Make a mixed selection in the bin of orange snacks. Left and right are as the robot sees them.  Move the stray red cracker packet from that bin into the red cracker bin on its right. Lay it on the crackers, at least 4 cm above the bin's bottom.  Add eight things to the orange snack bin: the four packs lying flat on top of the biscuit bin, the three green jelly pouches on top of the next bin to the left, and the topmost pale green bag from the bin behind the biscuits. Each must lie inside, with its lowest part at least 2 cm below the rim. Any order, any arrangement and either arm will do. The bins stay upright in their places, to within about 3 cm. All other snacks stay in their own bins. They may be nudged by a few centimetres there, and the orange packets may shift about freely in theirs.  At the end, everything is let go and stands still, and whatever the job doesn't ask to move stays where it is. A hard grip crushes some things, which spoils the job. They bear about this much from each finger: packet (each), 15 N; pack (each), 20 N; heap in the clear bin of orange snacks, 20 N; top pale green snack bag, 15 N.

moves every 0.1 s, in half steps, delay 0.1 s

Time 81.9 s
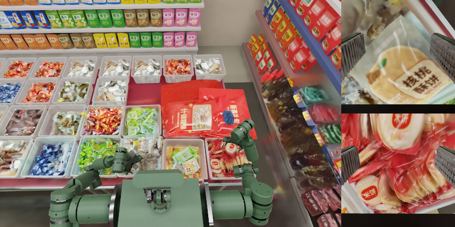C556 R603798376503600505591500459082e619771334 L443813349505600506432508427073e385775335

L507508534497484499500
L508500542500482500500
L507498545500482500500e529500501
L507498545500482500500e534502498
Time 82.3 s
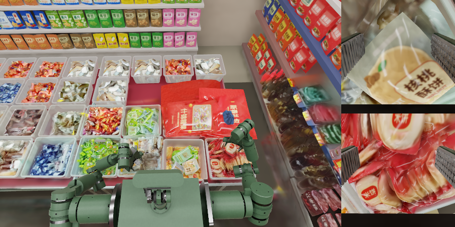C556 R603798376503600505591500459082e619771334 L444815357504600506441507420073e389777333

L508500542498482501500
L490500530498486501500
L471502514498492501500
L459504502
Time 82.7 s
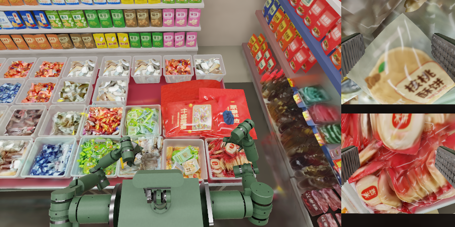C556 R603798376503600505591500459082e619771334 L443815364503600505450506413074e392777333

L456504497497498502500e483514485
L454504494e485514483
L455504493498500501500
L454506494497500502500
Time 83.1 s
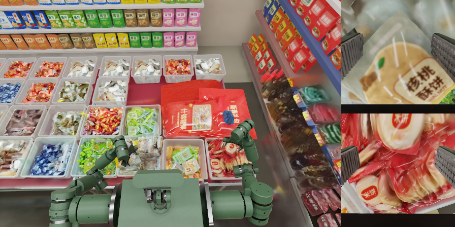C556 R603798376503600505591500459082e619771334 L434815364502600504451504413074e388779331

L454506494
L457502491497500502500
L460500492
L481476496
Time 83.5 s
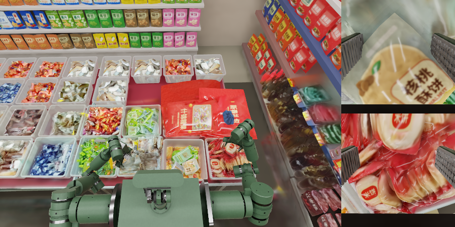C556 R603798376503600505591500459082e619771334 L424816362500600501451501413074e382780329

L497452495
L494454501503480489500
L483466506503462479500e473502491
L471480506500448469495e454514472
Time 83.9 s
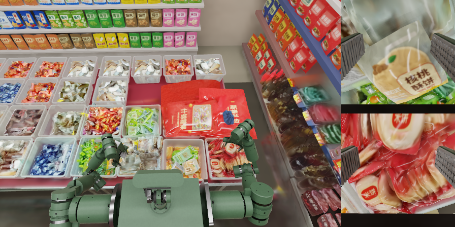C556 R603798376503600505591500459082e619771334 L422808362506600502461504408074e383780329

L461486510499438465495
L459490509494434464495
L459490509490436461495
L461490510486436459495e491524451
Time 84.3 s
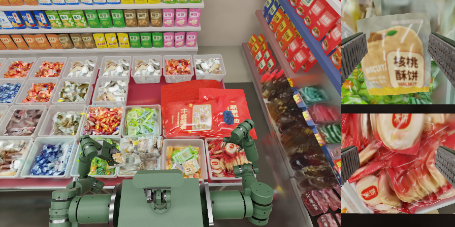C556 R603798376503600505591500459082e619771334 L414805364529595508508506400069e377785321

L461490510482438457495e495518458
L457488510478440457495
L459488509474442458500
L464488511473450460500
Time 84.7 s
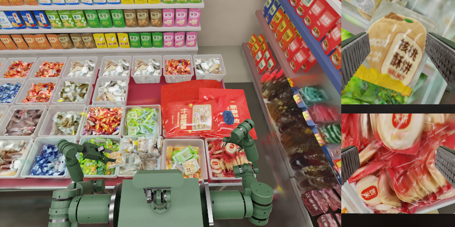C556 R603798376503600505591500459082e619771334 L405802366553583514550482416062e377788313

L467488511474456462500
L476492508480470472500e485500491
L484494505487482482500e478502488
L490500499493492493500
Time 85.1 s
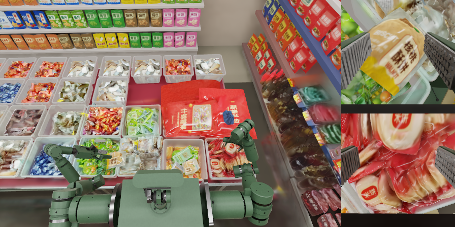C556 R603798376503600505591500459082e619771334 L399800367568571518563455437061e377788312

hold
hold
hold
L494502499491496494500
L491506496481494488500
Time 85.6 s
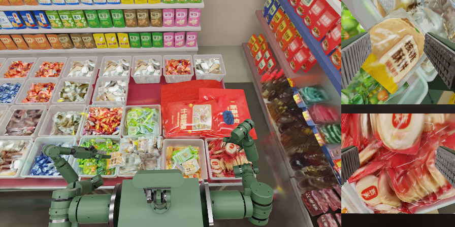C556 R603798376503600505591500459082e619771334 L398800367569570517564451440061e376787312

L483510496464490480500
L475514494450488472500
L472514494445488473500e443476514
L472514494444488474500e438474510
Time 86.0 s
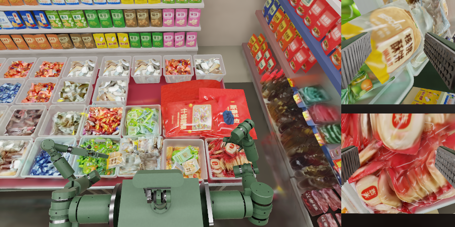C556 R603798376503600505591500459082e619771334 L394803366580561503557427464061e371784316

L475524494453490473500
L482528497461488472500
L492536498478486472500
L501544502494484471500
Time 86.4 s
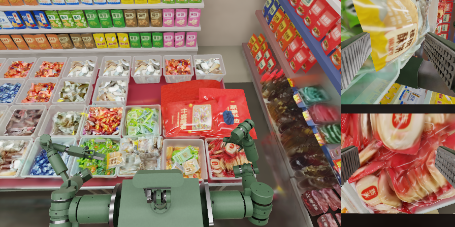C556 R603798376503600505591500459082e619771334 L390808365591542494541409495061e361780317

L523530500496490482500
L538512497497496492500
L545504500
L547502499
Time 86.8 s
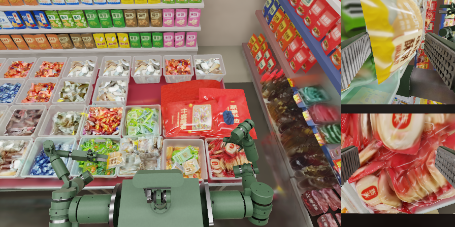C556 R603798376503600505591500459082e619771334 L396813365595531499531405499061e364783313

L547500499
L546500498
L543502497
L539502499
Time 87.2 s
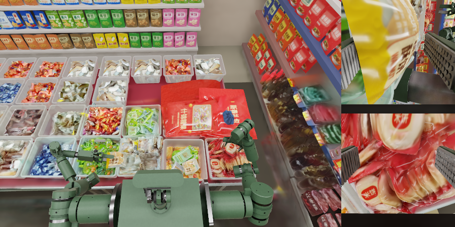C556 R603798376503600505591500459082e619771334 L405813365595531499531405499061e372787312

L522496501499500498495
L504492500499500498495
L500490500501500497495
L500490500500500496495
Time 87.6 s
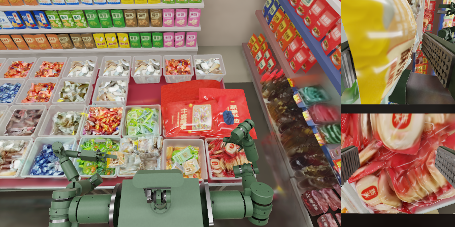C556 R603798376503600505591500459082e619771334 L409812365595530499530405499056e375788311

L500490500500500496495
L500490500501500497495
L500490500499500498495
L501490502499500498495
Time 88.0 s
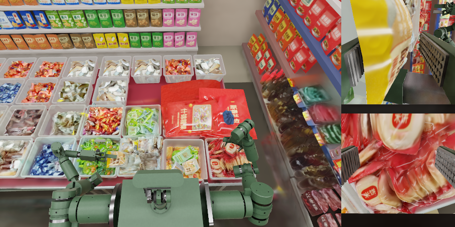C556 R603798376503600505591500459082e619771334 L409810365596527499527404499050e375787312

L503490501501500497495
L502490499501500497495
L500492500499500498495
L500494500499500498495
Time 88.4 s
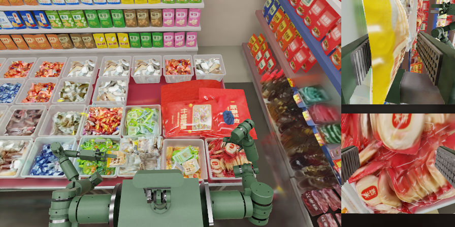C556 R603798376503600505591500459082e619771334 L409808365597526499526403499043e376787312

L500496500501500497495
L500496500501500497495
L500496500499500498495
L500498500500500500495
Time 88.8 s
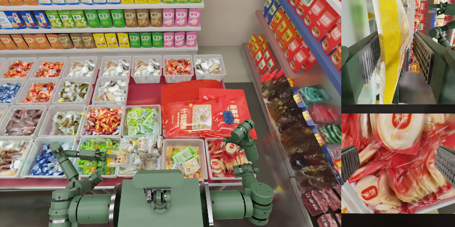C556 R603798376503600505591500459082e619771334 L410807365597524498524403499036e375787313

L500498500500500500495
L500500500500500500495
L500500500500500500495
L500500500500500500495
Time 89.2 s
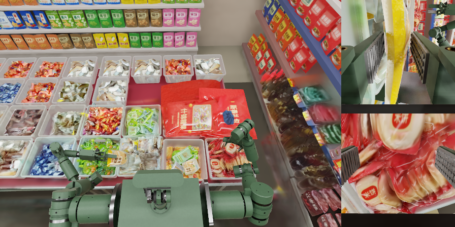C556 R603798376503600505591500459082e619771334 L409807365597524499524403499030e375787313

L500500500500500500495
L500500500500500500495
L500500500500500500495
L500500500500500500495
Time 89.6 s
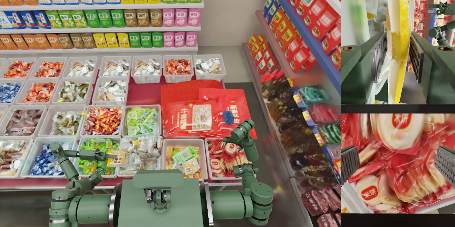C556 R603798376503600505591500459082e619771334 L409807365597524498524403499024e375787313

L500500500500500500495
L500500500500500500495
L500500500500500500495
L500500500500500500495
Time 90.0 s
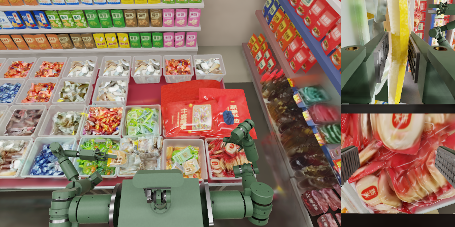C556 R603798376503600505591500459082e619771334 L409807365597524498524403499020e375787313

L500500500500500500495
L496486500500500500495
L494472501501500502507
L506444501501504506500
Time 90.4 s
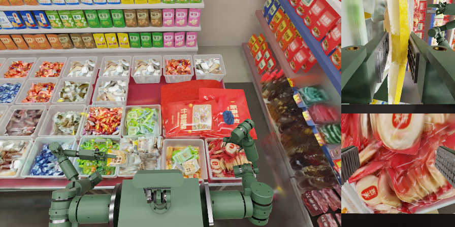C556 R603798376503600505591500459082e619771334 L409805365597524498524403499020e376787314

L521420499503508508500
L561438500505510511500
L597464496504514514500e556504507
L621484490504516514500e563508496
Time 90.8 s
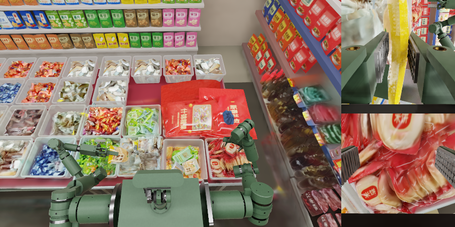C556 R603798376503600505591500459082e619771334 L418792365595532493531405496020e384785319

L634502485502518515500
L640504486502520515500
L640502486504520514500
L640502486503518512500
